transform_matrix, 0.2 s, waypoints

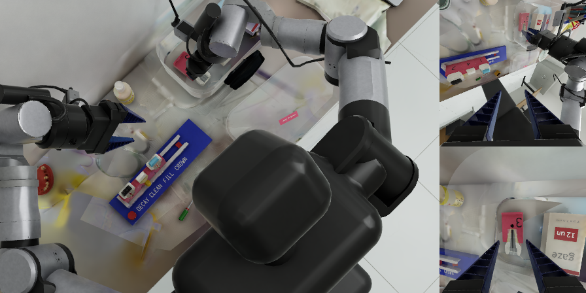R 446 -224 40, 26 24 -93, 13 -97 -21, 59. L 372 18 274, -30 -57 -77, 12 -82 56, 54. Camera 55 67 1439, 14 -13 -98, -69 -72 0
right matrix: 0.957 0.127 0.261 0.446 0.063 -0.968 0.242 -0.224 0.283 -0.215 -0.935 0.040; gripper: 0.059
left matrix: 0.946 0.116 -0.303 0.372 -0.080 -0.821 -0.566 0.018 -0.315 0.559 -0.767 0.274; gripper: 0.054

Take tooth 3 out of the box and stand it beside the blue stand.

right matrix: 0.957 0.128 0.261 0.448 0.065 -0.969 0.239 -0.224 0.284 -0.212 -0.935 0.034; gripper: 0.060
left matrix: 0.946 0.116 -0.302 0.372 -0.080 -0.821 -0.565 0.018 -0.314 0.559 -0.768 0.274; gripper: 0.053
